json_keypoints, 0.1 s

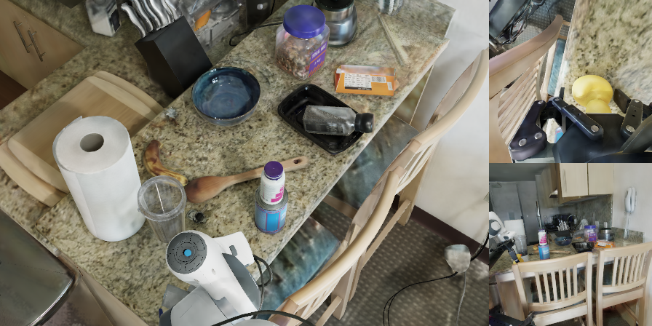R 379 93 18, 24 -20 -95, 61 79 -1, 83. Camera -87 154 1124, 56 -13 -82, -23 -97 0
{"arm": {"points": [350.4, 116.2, 131.7, 347.9, 51.9, 18.1, 410.8, 133.2, 17.3]}}

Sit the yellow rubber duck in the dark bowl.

{"arm": {"points": [352.3, 117.8, 129.7, 350.7, 54.6, 15.7, 413.1, 135.2, 15.7]}}
